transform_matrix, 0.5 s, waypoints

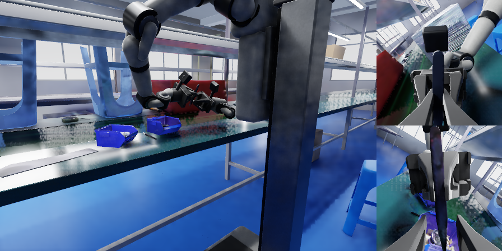R 301 46 144, -9 98 15, 87 0 50, 32. L 281 53 176, 0 -100 1, -83 -1 -56, 9. Camera -455 676 237, 76 -61 -21, -62 -78 0
right matrix: -0.490 0.867 -0.091 0.301 -0.177 0.003 0.984 0.046 0.854 0.498 0.152 0.144; gripper: 0.032
left matrix: -0.557 -0.830 0.004 0.281 0.002 -0.006 -1.000 0.053 0.830 -0.557 0.005 0.176; gripper: 0.009

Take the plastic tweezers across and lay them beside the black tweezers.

right matrix: -0.492 0.866 -0.091 0.305 -0.177 0.003 0.984 -0.035 0.853 0.500 0.152 0.137; gripper: 0.033
left matrix: -0.682 -0.722 -0.116 0.289 -0.136 0.282 -0.950 0.125 0.719 -0.632 -0.290 0.160; gripper: 0.000
